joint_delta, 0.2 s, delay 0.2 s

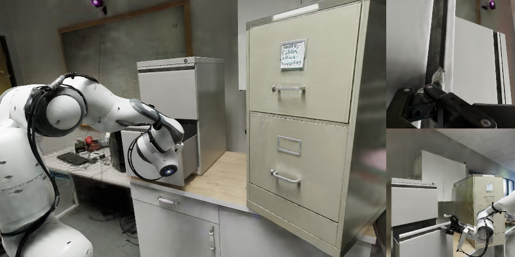R joints 5 -6 -3 -137 135 106 -74, 615 179 375, 64 69 35, -44 -4 90, 89. Camera -171 -562 602, 80 54 -24, 55 -83 -6

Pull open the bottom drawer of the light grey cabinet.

R496377497380483497500499
